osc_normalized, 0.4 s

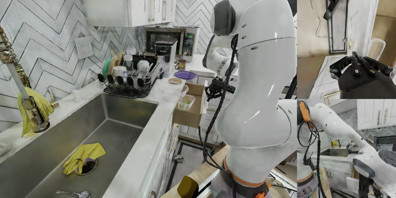R 414 -426 -88, 20 14 -97, 79 56 25, 4. Camera -62 405 425, 72 -48 -51, -55 -83 0

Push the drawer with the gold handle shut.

[0.391, 0.280, -0.054, 0.267, -0.381, -0.001, 0.92]
